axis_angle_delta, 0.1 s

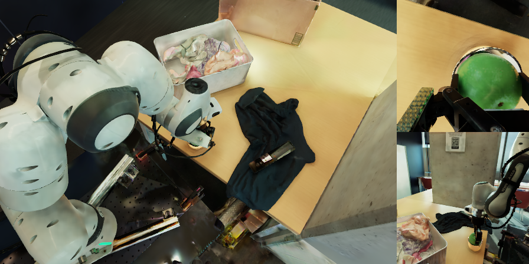R 489 55 71, -1 0 -100, -50 86 0, 73. Camera 204 -289 1013, 29 34 -90, 76 -65 0

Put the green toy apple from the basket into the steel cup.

position: -0.1 0.0 -0.1; rotation: -0.87 0.09 -0.49 0.3; gripper: 3.3
